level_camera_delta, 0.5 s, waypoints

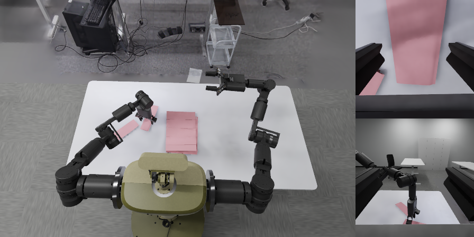R 161 873 678, -100 -4 3, 3 -4 100, 76. L -194 1356 680, 1 100 0, 95 -1 -31, 75. Camera 1379, 2 89 46, 100 -2 0

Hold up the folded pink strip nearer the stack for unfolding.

R500500500500500500501 L500508498499500500502
